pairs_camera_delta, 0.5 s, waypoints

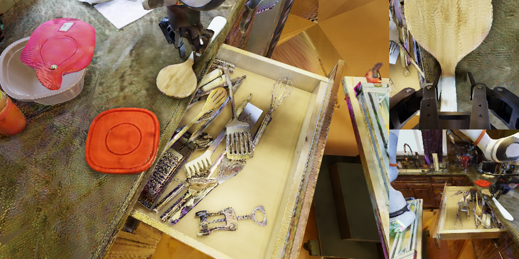R -14 -196 658, 8 49 87, -88 -38 29, 40. Camera 514, 0 -45 -89

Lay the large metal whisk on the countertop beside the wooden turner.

position x=+3 y=-1 z=-4 rotation rx=-0.1 ry=+0.5 rz=+0.0 grip=-1
